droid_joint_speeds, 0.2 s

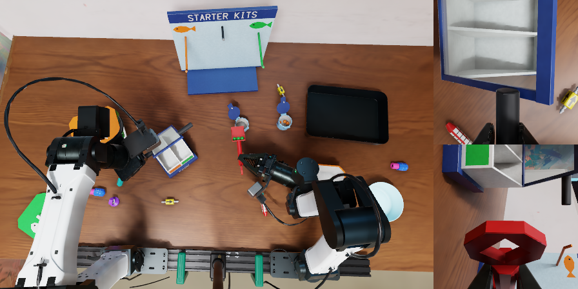R joints 9 114 19 81 -59 -99, 301 -64 99, 37 92 -13, 9 10 99, 13. L joints 3 83 69 -68 19 52, 278 215 174, 16 -29 -94, -78 -62 7, 13. Camera 145 6 874, 25 1 -97, 3 -100 0

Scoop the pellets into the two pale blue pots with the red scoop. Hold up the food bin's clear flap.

[-0.07, -0.01, -0.02, -0.02, 0.05, -0.03, 1.00, 0.00, 0.00, 0.00, 0.00, 0.00, 0.00, 0.91]
